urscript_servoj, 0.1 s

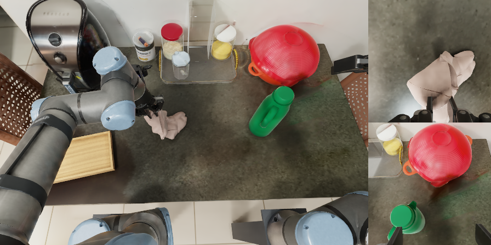R joints -71 -53 -113 -78 81 16, 371 -357 414, 47 1 -88, 0 -100 -1, 87. L joints -82 -82 -127 -61 77 -2, 408 164 134, 3 -22 -97, 17 -96 23, 22. Camera 32 65 847, 43 -2 -90, -3 -100 1
servoj([-1.2462, -0.9213, -1.9658, -1.3532, 1.4216, 0.2872]) # right
rq_move(1) # right
servoj([-1.4276, -1.4328, -2.2204, -1.0579, 1.3462, -0.0401]) # left
rq_move(191) # left

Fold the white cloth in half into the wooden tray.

servoj([-1.3885, -1.2929, -2.1503, -1.2737, 1.3486, -0.0025]) # left
rq_move(255) # left
